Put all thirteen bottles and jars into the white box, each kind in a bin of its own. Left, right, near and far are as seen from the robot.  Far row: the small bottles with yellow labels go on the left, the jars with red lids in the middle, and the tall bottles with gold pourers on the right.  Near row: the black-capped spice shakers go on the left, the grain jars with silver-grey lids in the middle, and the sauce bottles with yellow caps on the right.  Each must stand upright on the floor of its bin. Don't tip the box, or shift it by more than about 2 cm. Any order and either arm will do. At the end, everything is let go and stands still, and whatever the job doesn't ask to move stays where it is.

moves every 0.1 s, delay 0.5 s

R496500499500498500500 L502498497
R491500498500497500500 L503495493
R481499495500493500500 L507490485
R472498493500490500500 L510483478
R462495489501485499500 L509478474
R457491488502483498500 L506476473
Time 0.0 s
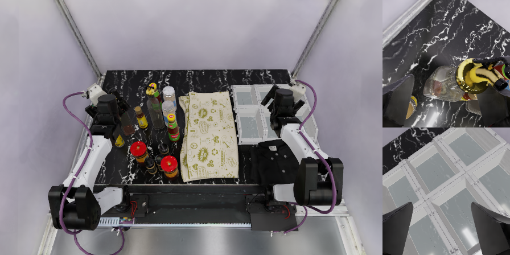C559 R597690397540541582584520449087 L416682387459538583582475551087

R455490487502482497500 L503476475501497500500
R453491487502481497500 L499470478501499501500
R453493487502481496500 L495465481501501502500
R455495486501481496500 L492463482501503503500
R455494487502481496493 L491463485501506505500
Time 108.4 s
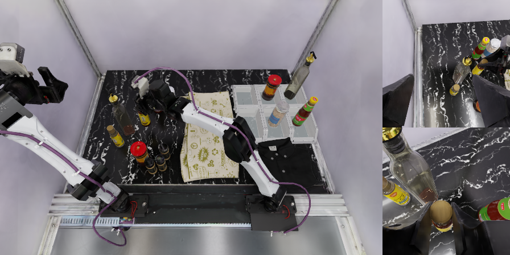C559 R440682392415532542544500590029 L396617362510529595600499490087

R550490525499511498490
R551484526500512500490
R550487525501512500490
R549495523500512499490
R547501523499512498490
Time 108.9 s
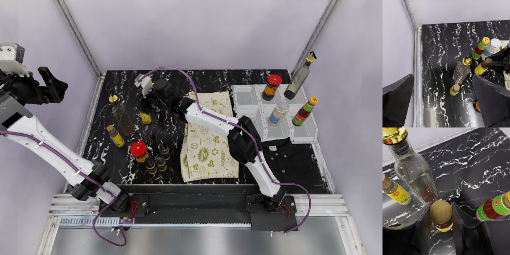C559 R446683392416534543546501589029 L396617362510529595600499490087

R547504524499513498490
R548504524499513499490
R549502525499513499490
R549499525499513499490
R548497526500512499490
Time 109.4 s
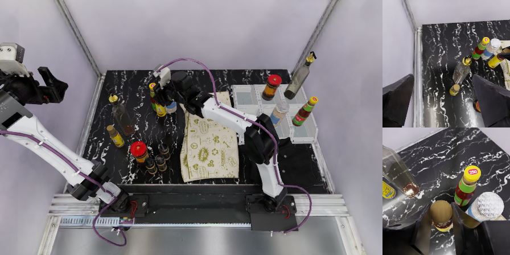C559 R464676399421532553556501583029 L396617362510529595600499490087

R548499525500512499490
R549503524499512499490
R548504524499512499490
R548505524498512498490
R548504524498512498490
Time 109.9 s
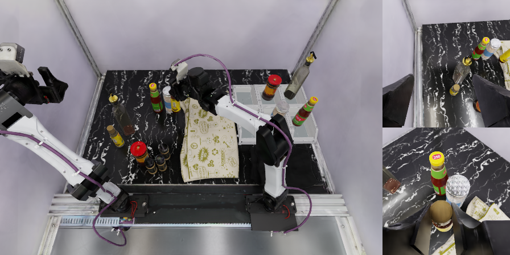C559 R482674406429532563566501575029 L396617362510529595600499490087

R548503523498512498490
R549506522498512498490
R550508521497512498490
R550510521496512498490
R549510521496512498490
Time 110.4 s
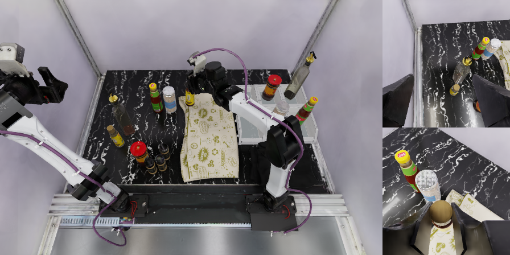C559 R499671414437531571575501566029 L396617362510529595600499490087

R549511520495511497490
R549511519495511497490
R549512519495511497490
R549511519495511498490
R549509519496510498490
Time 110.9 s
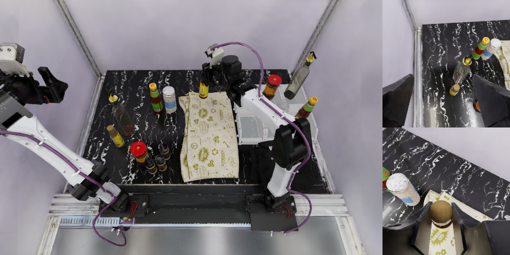C559 R516667421447529580583500555029 L396617362510529595600499490087

R549508519496510498490
R549508520496510498490
R547508520497510498490
R546511521497509499490
R543513522497509499490
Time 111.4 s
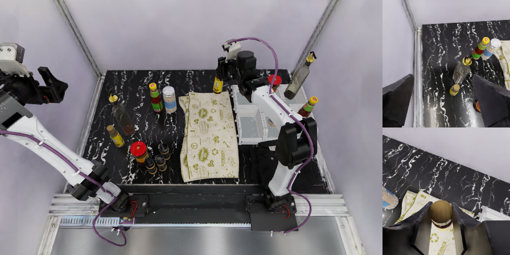C559 R534667428458530586590501544029 L396617362510529595600499490087

R538516522497508499490
R531517521497506499490
R524520521497505499490
R520522521497504499490
R518522520498503499490
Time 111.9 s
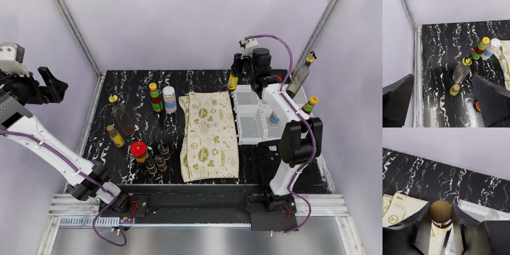C559 R552668433470531590595501531029 L396617362510529595600499490087

R516520519498503499490
R514518518498502499490
R513520517498502499490
R512522517497502499490
R511521516497502499490
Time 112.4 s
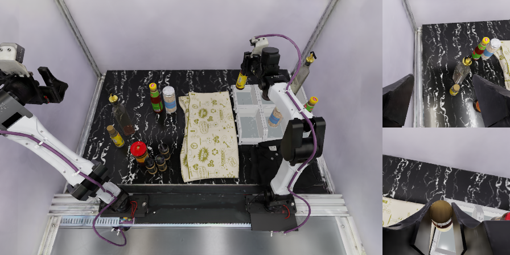C559 R561670436476532592597501525029 L396617362510529595600499490087

R511521515497502499490
R511521515497502499490
R510521515497501499490
R508521514497501499490
R507522514496501499490
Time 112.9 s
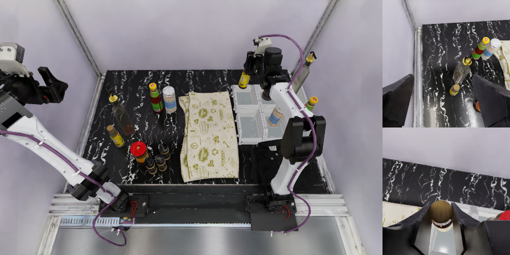C559 R564670438478531593597501523029 L396617362510529595600499490087

R505521513496501499490
R505520513496501499490
R505520512496501499490
R505518511497500499490
R504513507
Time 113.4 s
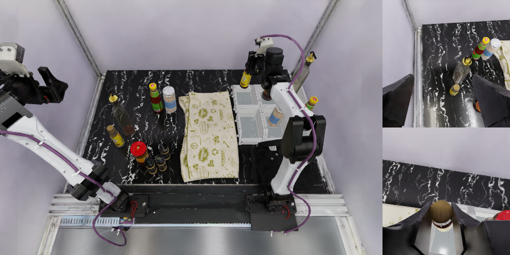C559 R566670438479530593598501522029 L396617362510529595600499490087

R503504504
R500496501
R498493500
R498495500
R499498499
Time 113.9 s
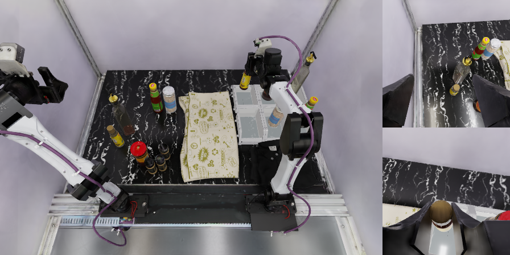C559 R567677441480534592598502521029 L396617362510529595600499490087

R499498499
R499499499
hold
hold
hold
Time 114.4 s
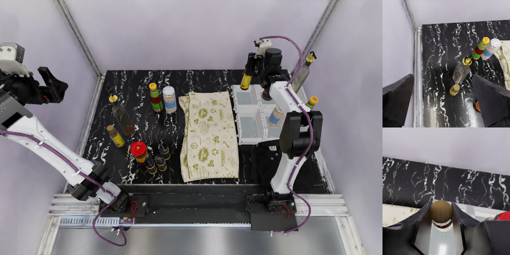C559 R567676442479534592598501521029 L396617362510529595600499490087

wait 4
R500504502502500500490
R500509505503500500490
R500519505504500500490
R500533504
R500546502
R500551502
R500549505
R500547505499500500490
R500544503
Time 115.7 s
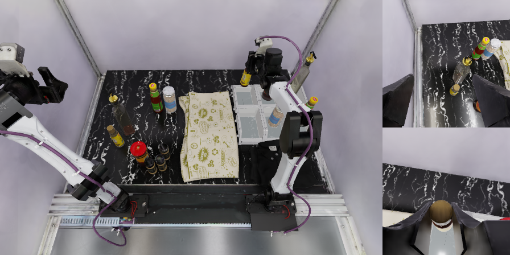C559 R567675443479527594598500522029 L396617362510529595600499490087

R500541501498500500490
R500542499496500500490
R500545498495500500490
R500549493490501500490
R501552488485501499490
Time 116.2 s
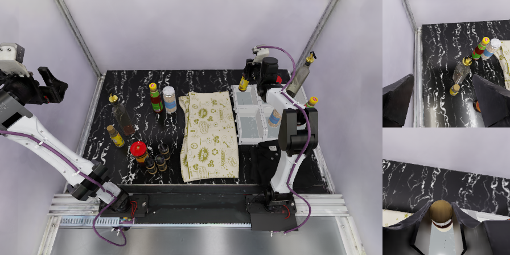C559 R567686444479526594598500522029 L396617362510529595600499490087

R501544488486501499524
R501538488487501499524
R500534490489501500523
R501534490489501500500
R500534490489501500500
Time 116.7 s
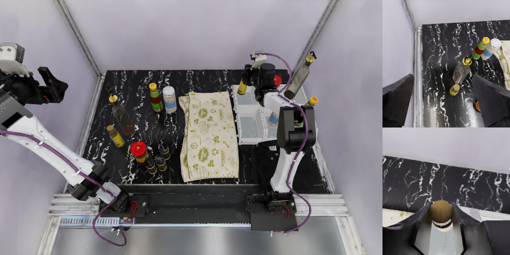C559 R567693444479527594598500522029 L396617362510529595600499490087

R500534490489500499500
R501533490490500499500
R501521489492500499500
R502506488495500500500
R501485487499500500500
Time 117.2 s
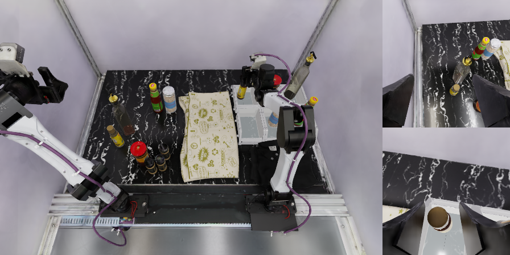C559 R567694444479529593598500522052 L396617362510529595600499490087

R501464486503500500500
R497451480505499500500
R492440476507497501500
R481446472507495501500
R473459470505493501500
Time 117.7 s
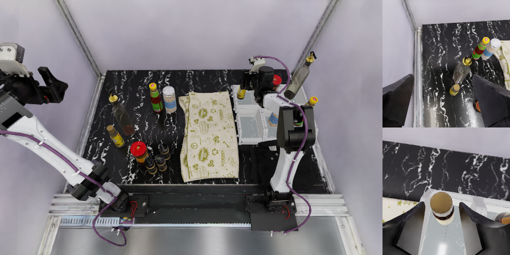C559 R567700441479536591598501522052 L396617362510529595600499490087

R461476470503491501500
R454487472501489501500
R454489474501489501500
R455488475502490501500
R456485476504490502500
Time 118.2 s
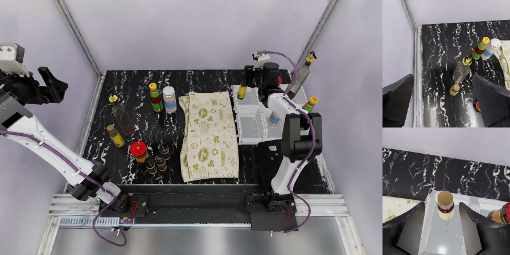C559 R565684434478530593597500523052 L396617362510529595600499490087

R455483476505490502500
R455483478505490503508
R456481480506490503508
R456480482507491504506
R456479482507491504508
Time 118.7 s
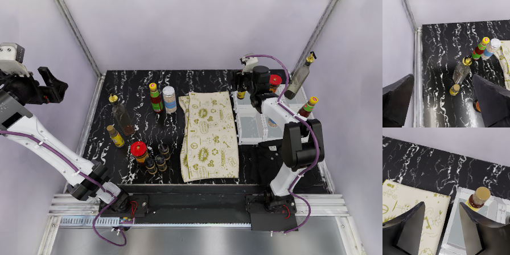C559 R548683425466531589593500536052 L396617362510529595600499490087

R455479481508491505507
R456478481508491505505
R456479482507492505508
R457479483507492506507
R457479484507492506506
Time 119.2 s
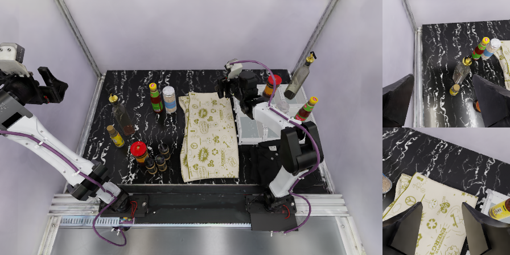C559 R530684417453530583587500549061 L396617362510529595600499490087

R457481485507492506507
R456484486506492506507
R455487487505493505505
R454489488504493505505
R453487489504493505505
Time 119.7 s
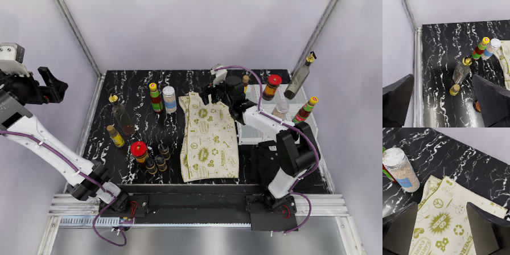C559 R512682409441526577579500561073 L396617362510529595600499490087

R453480491506493507500
R453475491507493508500
R452475491507492508500
R452477490506492508500
R451478490505492507500
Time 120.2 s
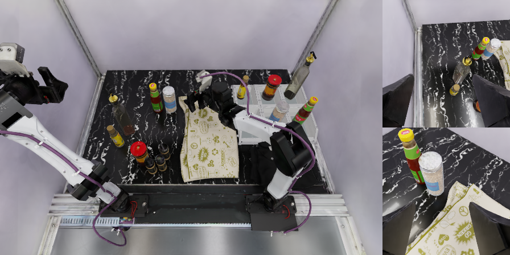C559 R496684401431524568571500571084 L396617362510529595600499490087

R451479488505492507500
R451479487505491507500
R450479487504491508500
R450479487504491508500
R450480487504491508500
